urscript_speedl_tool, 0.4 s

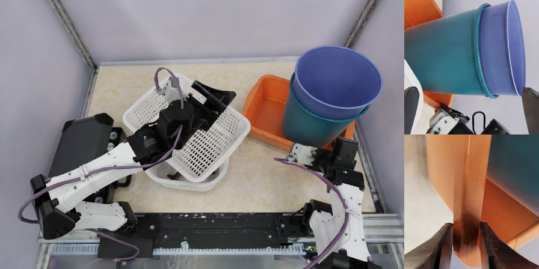R 394 863 378, 3 76 65, 25 -63 73, 19. L 33 604 430, 50 20 84, 39 -92 -1, 83. Camera 968, -3 88 48, 100 4 0

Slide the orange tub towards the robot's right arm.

speedl(in_tool([-0.012, -0.041, -0.034, 0.00, 0.01, 0.04]), a=5) # right
rq_move(255) # right
speedl(in_tool([0.000, 0.000, 0.000, 0.00, 0.00, 0.00]), a=5) # left
rq_move(9) # left
